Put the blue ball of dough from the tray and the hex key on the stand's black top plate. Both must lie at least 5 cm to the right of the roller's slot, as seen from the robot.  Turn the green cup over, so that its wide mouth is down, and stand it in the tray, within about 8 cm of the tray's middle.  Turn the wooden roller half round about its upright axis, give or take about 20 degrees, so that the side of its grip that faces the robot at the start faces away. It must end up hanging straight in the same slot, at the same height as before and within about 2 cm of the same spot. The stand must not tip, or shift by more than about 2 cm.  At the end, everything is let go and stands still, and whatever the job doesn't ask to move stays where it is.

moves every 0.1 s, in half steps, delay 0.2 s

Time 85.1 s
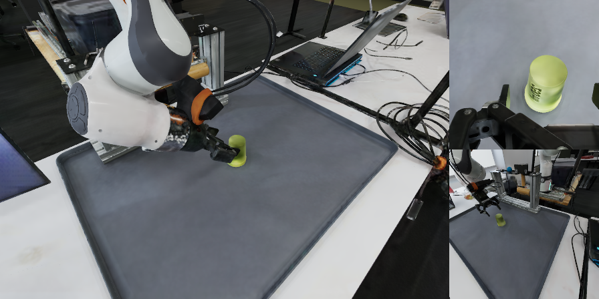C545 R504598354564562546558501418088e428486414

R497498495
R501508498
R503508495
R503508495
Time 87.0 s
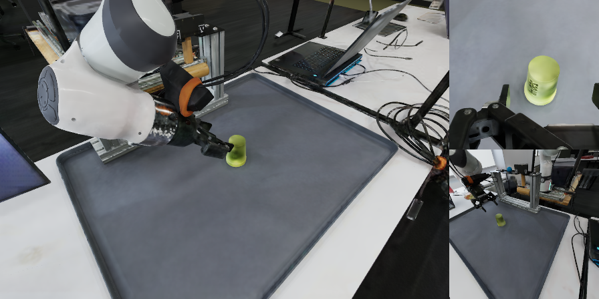C545 R501593351564562546558501419088e427484415

hold
hold
hold
hold
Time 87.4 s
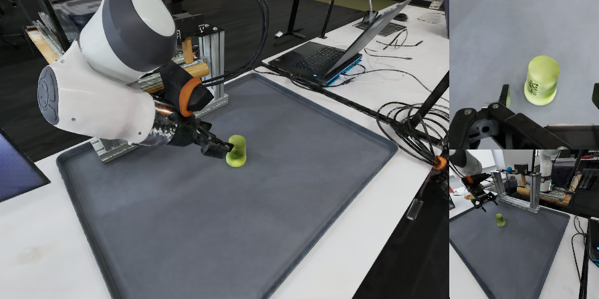C545 R501593351564562546558501419088e427484415

hold
hold
hold
hold
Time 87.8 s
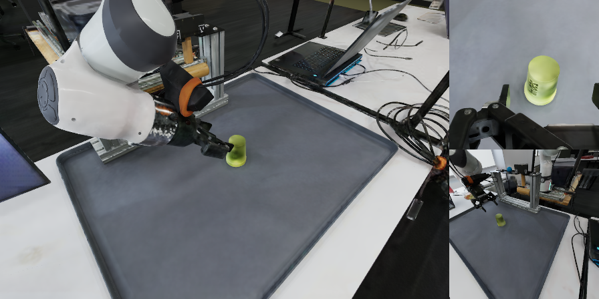C545 R501593351564562546558501419088e427484415

done
